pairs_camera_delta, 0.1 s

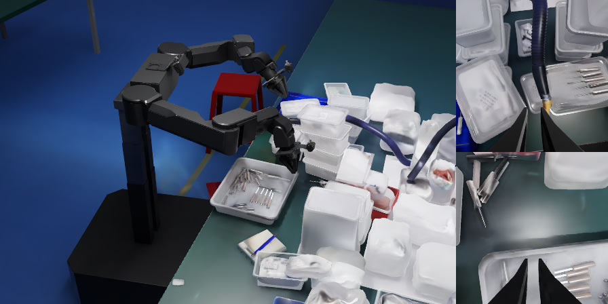R 243 66 1937, 29 90 33, -45 43 -78, 12. L 233 -234 2151, 59 79 17, -46 50 -73, 15. Base. Camera 1248, 0 -83 -56

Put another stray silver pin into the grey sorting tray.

R: position x=+19 y=+0 z=-3 rotation rx=+4.3 ry=+6.5 rz=-2.1 grip=-1 | L: position x=+0 y=+0 z=+0 rotation rx=+0.1 ry=+0.0 rz=+0.0 grip=+1 | base forward=+0 left=+0 turn_left=+0.0
